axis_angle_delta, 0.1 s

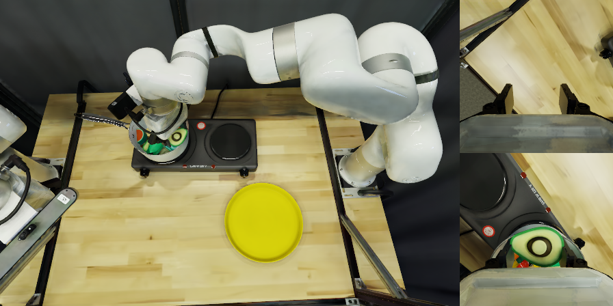R 67 58 200, 0 0 -100, -77 64 0, 62. L -171 308 285, 0 0 -100, 80 -60 0, 59. Camera -299 -82 886, 40 -2 -91, -4 -100 1

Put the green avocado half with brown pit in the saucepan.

right position: 1.0 2.0 -2.5; rotation: -0.90 0.27 0.35 0.4; gripper: 2.1
left position: 0.0 0.0 0.0; rotation: 0.06 -0.21 0.98 0.1; gripper: 6.0
